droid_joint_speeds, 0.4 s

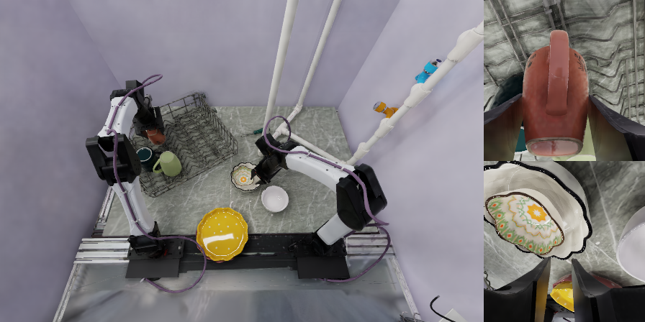R joints 35 94 64 -44 -3 81, 252 -72 90, 20 20 -96, -69 -67 -28, 22. L joints 8 124 116 -63 0 -8, 460 369 129, 32 5 -95, 28 -96 4, 64. Camera -123 6 855, 52 -2 -86, -1 -100 2

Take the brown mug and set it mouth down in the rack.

[0.00, 0.00, 0.00, 0.00, 0.00, 0.00, 0.76, 0.00, 0.00, 0.00, -0.02, -0.01, 0.01, 0.74]
